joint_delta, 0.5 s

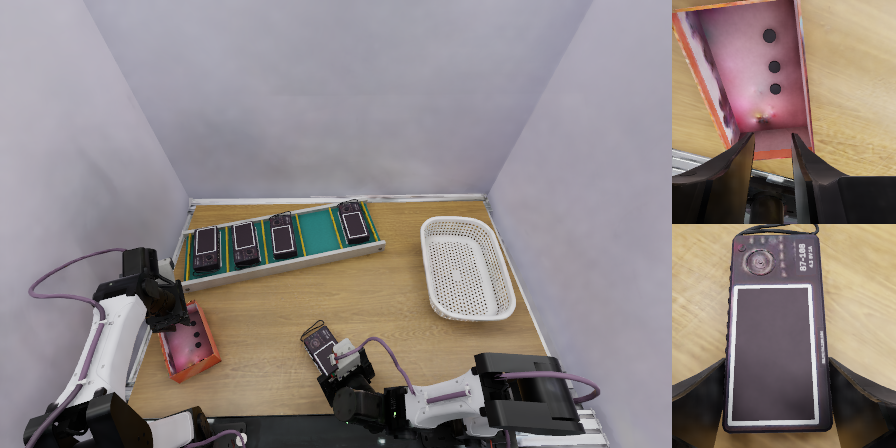R joints 83 85 22 23 45 29, 139 -17 38, 76 46 -46, 52 -85 2, 76. L joints 15 76 61 -56 -1 -5, 244 369 133, 29 10 -95, 34 -94 1, 29. Camera -66 -8 887, 62 -3 -78, -5 -100 -1

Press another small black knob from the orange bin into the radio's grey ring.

R500500500500501500485 L503554340673494479499
